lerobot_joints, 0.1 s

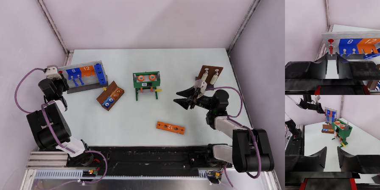R joints 2 70 18 52 -65 0, 268 -143 190, 40 92 0, 92 -40 0, 39. L joints 29 88 37 36 17 5, 398 477 150, 95 20 -24, 20 -98 0, 25. Camera -179 16 960, 51 2 -86, 1 -100 -1
{"right_j1.pos": 2.2, "right_j2.pos": 70.0, "right_j3.pos": 17.7, "right_j4.pos": 52.3, "right_j5.pos": -64.6, "right_j6.pos": 0.5, "right_grip.pos": 46, "left_j1.pos": 29.4, "left_j2.pos": 88.2, "left_j3.pos": 36.8, "left_j4.pos": 36.0, "left_j5.pos": 16.7, "left_j6.pos": 5.2, "left_grip.pos": 30}

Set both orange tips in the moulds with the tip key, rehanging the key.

{"right_j1.pos": 2.2, "right_j2.pos": 70.0, "right_j3.pos": 17.7, "right_j4.pos": 52.2, "right_j5.pos": -64.6, "right_j6.pos": 0.5, "right_grip.pos": 45, "left_j1.pos": 28.8, "left_j2.pos": 90.3, "left_j3.pos": 38.4, "left_j4.pos": 37.2, "left_j5.pos": 15.5, "left_j6.pos": 4.8, "left_grip.pos": 29}
